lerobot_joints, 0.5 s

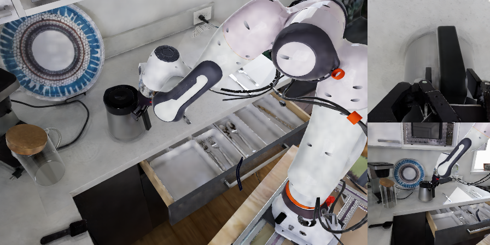R joints -2 11 15 -133 -6 167 2, 600 149 127, 37 11 -92, -27 96 1, 50. Camera -39 558 936, 46 -46 -76, -71 -71 0
{"j1.pos": -2.0, "j2.pos": 11.2, "j3.pos": 15.1, "j4.pos": -133.0, "j5.pos": -5.9, "j6.pos": 167.4, "j7.pos": 1.6, "grip.pos": 57}

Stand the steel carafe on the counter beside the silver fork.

{"j1.pos": -1.4, "j2.pos": 12.6, "j3.pos": 14.2, "j4.pos": -131.4, "j5.pos": -7.9, "j6.pos": 166.6, "j7.pos": 3.5, "grip.pos": 56}
